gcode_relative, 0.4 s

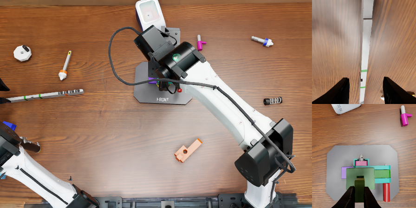R 404 7 190, 49 -2 -87, -7 -100 -1, 10. L 359 533 75, 18 -23 -96, 98 16 15, 37. Camera 49 44 896, 31 -1 -95, -2 -100 0

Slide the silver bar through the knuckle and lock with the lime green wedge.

T1 G91 G1 X0.2 Y0.2 Z-0.3 A0.0 B0.0 C0.0 S0.0
T2 G91 G1 X0.0 Y0.0 Z0.0 A0.0 B0.0 C0.0 S35.8
